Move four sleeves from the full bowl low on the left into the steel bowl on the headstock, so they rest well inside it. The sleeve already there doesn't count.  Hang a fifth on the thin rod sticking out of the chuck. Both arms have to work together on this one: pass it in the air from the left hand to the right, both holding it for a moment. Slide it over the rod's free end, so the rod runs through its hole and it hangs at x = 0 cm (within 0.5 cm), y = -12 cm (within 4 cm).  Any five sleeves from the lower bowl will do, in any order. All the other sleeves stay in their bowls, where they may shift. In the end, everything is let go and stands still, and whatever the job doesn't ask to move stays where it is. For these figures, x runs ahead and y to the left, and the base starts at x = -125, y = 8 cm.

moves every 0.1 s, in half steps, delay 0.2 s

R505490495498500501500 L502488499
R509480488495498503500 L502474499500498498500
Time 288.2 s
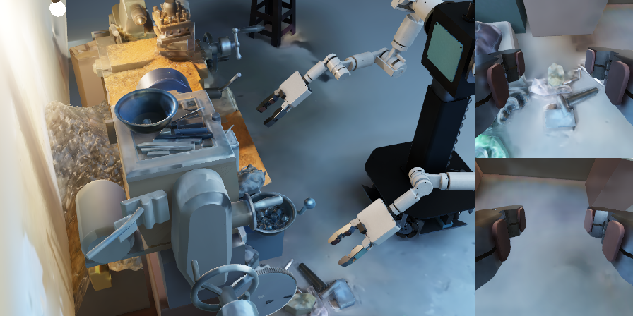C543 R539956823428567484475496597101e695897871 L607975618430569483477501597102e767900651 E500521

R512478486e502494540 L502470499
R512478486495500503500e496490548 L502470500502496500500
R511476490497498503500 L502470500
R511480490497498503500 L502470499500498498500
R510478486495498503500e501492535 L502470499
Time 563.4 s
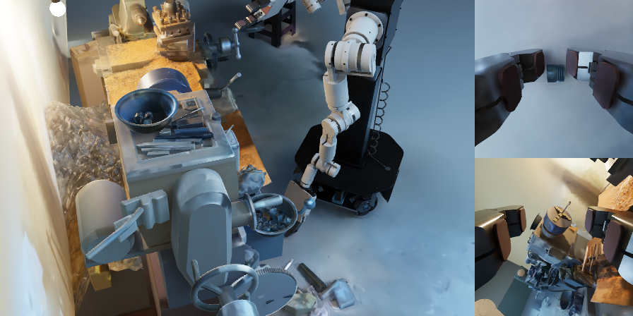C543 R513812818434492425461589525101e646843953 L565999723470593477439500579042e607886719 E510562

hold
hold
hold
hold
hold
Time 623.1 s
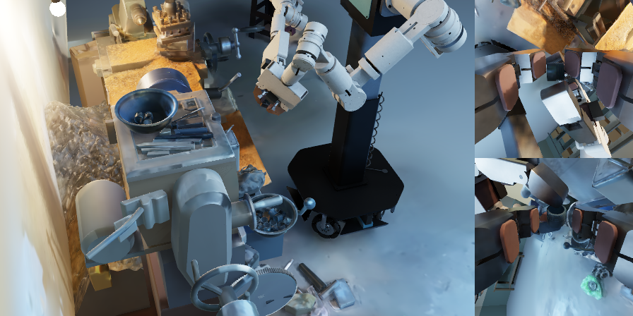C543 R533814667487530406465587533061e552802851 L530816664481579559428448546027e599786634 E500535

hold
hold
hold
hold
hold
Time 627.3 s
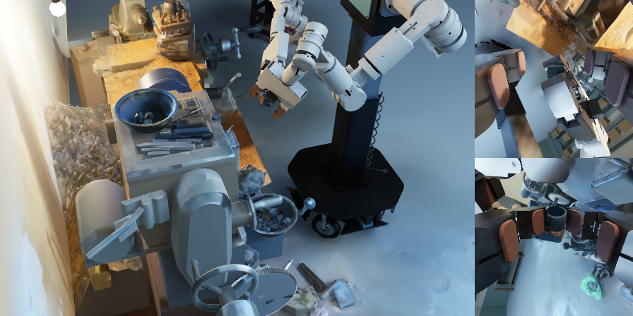C543 R533815666487531406465587533026e552803850 L529816665481578559428448546100e599786634 E500535

hold
hold
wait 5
L499498496
L498498491
L497496482
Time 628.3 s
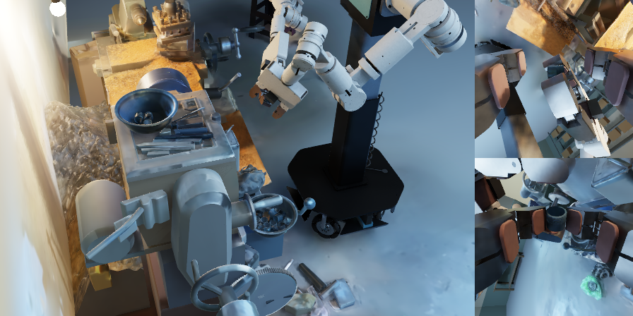C543 R533815666487531406465587533026e552803850 L529816665481578559428448546101e599786633 E500535

L494496477
L494496477
L497496482
L496496484
L496498484
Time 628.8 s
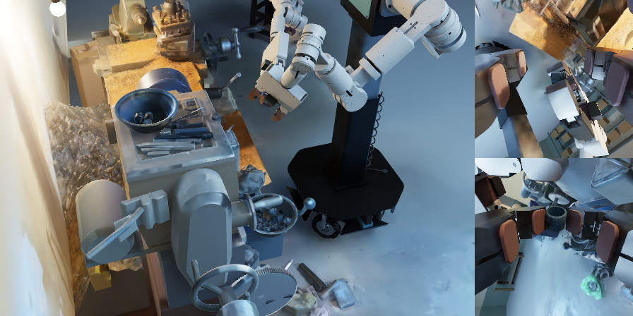C543 R533815666487531406465587533026e552803850 L528816659481579559427448546101e599784630 E500535

L496498484
L498498485
L498496487
L497498489
L496498491
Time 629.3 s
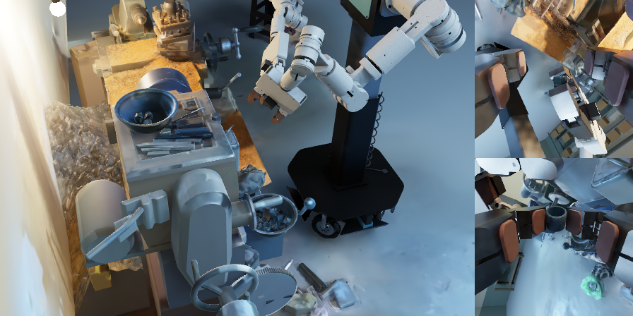C543 R533815666487531406465587533026e552803850 L528815656481579559427448546101e599782627 E500535

L499498496
L500498494
L498498491
L498498493
L497498495
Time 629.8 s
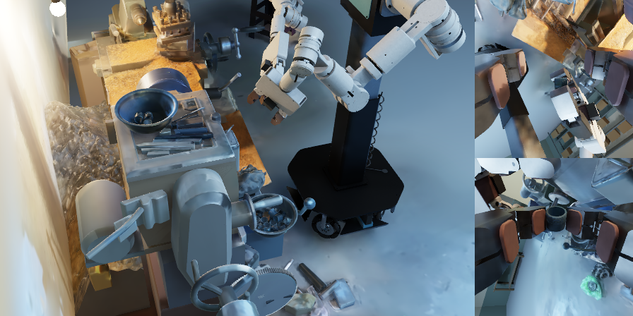C543 R533815666487531406465587533026e552803850 L527815653481579559427448546101e599781626 E500535

L500498494
L500498494
L499500496
L499500496
L499498496
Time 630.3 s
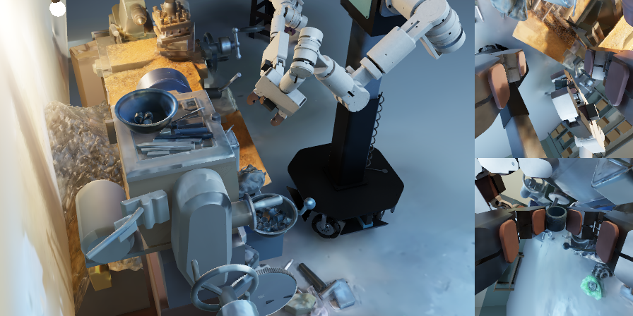C543 R533815666487531406465587533026e552803850 L527815652481579559427448546101e599780625 E500535

L497498495
L497498495
L499498496
L499498496
L499500496
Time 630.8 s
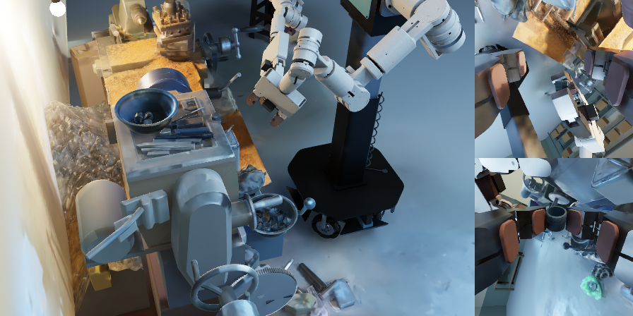C543 R533815666487531406465587533026e552803850 L527815651481579559427448546101e599779624 E500535

L499500496
L499498496
hold
hold
hold
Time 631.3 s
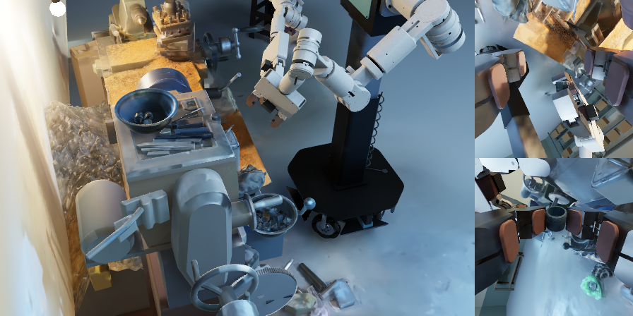C543 R533815666487531406465587533026e552802851 L526815650481579559427448546101e599778623 E500535

hold
R471506514501506496500e497498510
R393522552501520488500e491496537
R301540609503536482500e483490572
R237544664502550478500e481482599
R330524610502534488500e489488564
R324518633500536487500e492484569
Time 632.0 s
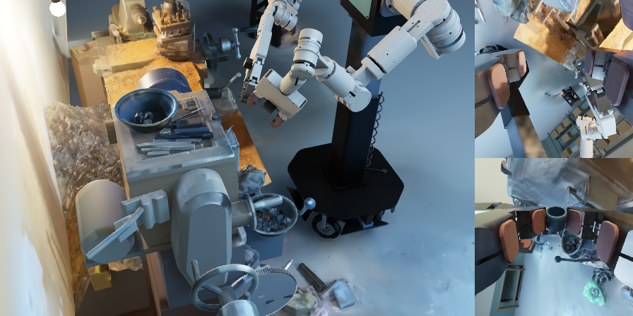C543 R505820681474534410481590539026e550801859 L527814649481579559427448545101e600778623 E500535

R265510701496550480500e494474598
R332508650499534489500e496482570
R367496636496530493500e501482559
R354490661493536489500e503478566
R383492636497528495500e503480553
